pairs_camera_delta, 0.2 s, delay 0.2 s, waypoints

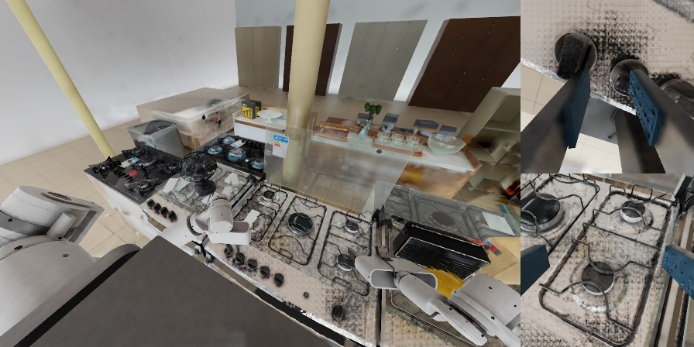R 374 281 625, 6 5 100, 100 5 -6, 94. L -112 324 746, 4 75 66, 100 3 -10, 30. Base. Head 28 38. Camera 770, 0 -80 -60

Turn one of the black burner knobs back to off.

R: position x=+0 y=+0 z=+0 | L: position x=+15 y=+7 z=-8 rotation rx=-0.6 ry=-6.9 rz=-6.0 grip=-1 | base forward=+0 left=+0 turn_left=+0.0 | head pan=-0.4 tilt=-0.1
